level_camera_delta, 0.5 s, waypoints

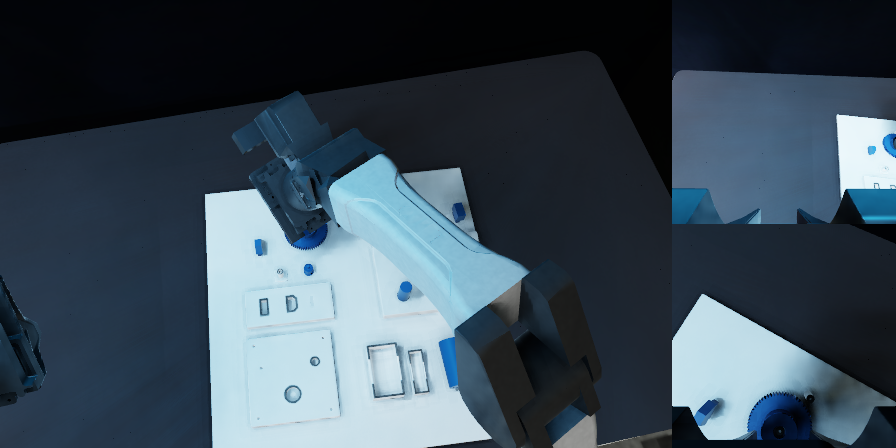R -35 727 341, -26 89 36, 81 0 59, 45. L -287 518 126, -19 63 75, 97 1 23, 31. Camera 769, 0 91 42, 100 0 0

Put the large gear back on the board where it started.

R496508502500501501499 L500500500500500500499
